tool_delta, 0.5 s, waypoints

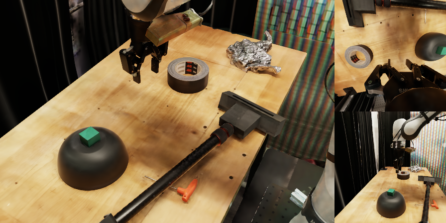R -54 503 695, -1 100 -1, -69 -1 -72, 55. Camera 639, 0 67 74, 100 0 0

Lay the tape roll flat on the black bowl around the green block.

R478357530501500504497
